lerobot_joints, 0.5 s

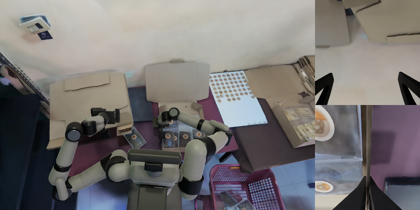R joints -44 36 -68 -109 -59 -31 -71, 367 -7 79, 15 3 -99, -13 99 1, 3. L joints 52 72 127 -141 6 -66 -67, 281 252 415, 79 -3 -61, 0 100 -4, 89. Camera -181 -17 1263, 51 3 -86, 7 -100 1
{"right_j1.pos": -44.3, "right_j2.pos": 36.0, "right_j3.pos": -67.6, "right_j4.pos": -108.8, "right_j5.pos": -59.5, "right_j6.pos": -31.3, "right_j7.pos": -70.8, "right_grip.pos": 3, "left_j1.pos": 51.5, "left_j2.pos": 71.6, "left_j3.pos": 127.1, "left_j4.pos": -140.8, "left_j5.pos": 6.5, "left_j6.pos": -66.4, "left_j7.pos": -67.4, "left_grip.pos": 99}

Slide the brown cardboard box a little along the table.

{"right_j1.pos": -44.9, "right_j2.pos": 38.8, "right_j3.pos": -67.1, "right_j4.pos": -109.8, "right_j5.pos": -59.4, "right_j6.pos": -31.5, "right_j7.pos": -69.5, "right_grip.pos": 0, "left_j1.pos": 51.5, "left_j2.pos": 71.6, "left_j3.pos": 127.1, "left_j4.pos": -140.8, "left_j5.pos": 6.5, "left_j6.pos": -66.4, "left_j7.pos": -67.4, "left_grip.pos": 100}
